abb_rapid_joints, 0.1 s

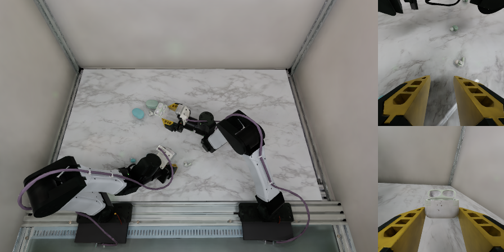R joints 37 133 57 81 -30 -9, 387 83 114, 40 91 7, 89 -41 19, 58. L joints -55 77 13 26 -10 -11, 194 64 36, 56 -54 -62, -66 -75 6, 40. Camera -164 1 956, 50 -1 -86, -1 -100 1
T_ROB_R: MoveAbsJ [37.2,133.4,57.4,80.8,-30.4,-9.1], vmax, fine, tool0;
T_ROB_R: g_MoveTo 58.1;
T_ROB_L: MoveAbsJ [-55.1,77.1,12.6,25.7,-10.3,-11.2], vmax, fine, tool0;
T_ROB_L: g_MoveTo 40.1;

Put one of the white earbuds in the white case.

T_ROB_R: g_MoveTo 47.3;
T_ROB_L: MoveAbsJ [-56.0,81.5,10.7,37.4,-5.1,-5.4], vmax, fine, tool0;
T_ROB_L: g_MoveTo 41.0;
